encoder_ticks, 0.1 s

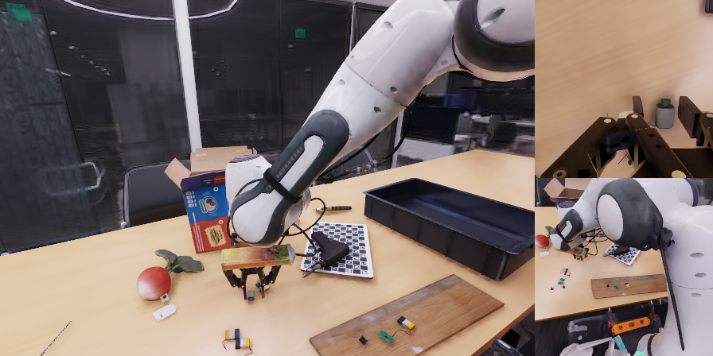R joints 18 39 7 -105 -8 143 54, 577 265 29, -3 -1 -100, 42 91 -2, 40. Camera 106 480 506, 83 -46 -32, -49 -87 -2
2255,2491,2123,849,1957,3678,2657,40

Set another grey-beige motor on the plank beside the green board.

2266,2515,2113,864,1951,3703,2676,40
